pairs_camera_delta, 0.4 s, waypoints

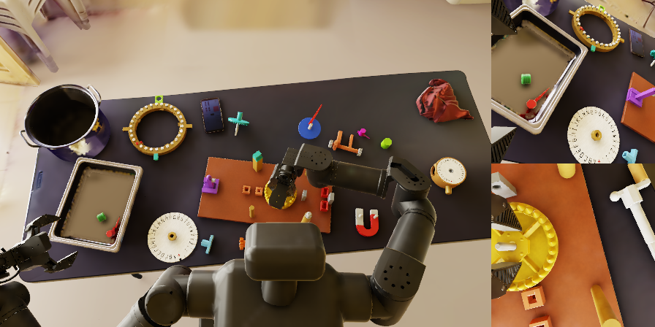R 130 100 1358, 2 39 92, -92 -35 16, 42. L -533 216 1125, 29 -17 94, 42 91 4, 108. Camera 1351, -2 -39 -92

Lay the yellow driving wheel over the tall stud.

R: position x=+0 y=+3 z=+7 rotation rx=+0.3 ry=-0.1 rz=+0.4 grip=-42 | L: position x=+0 y=+0 z=+0
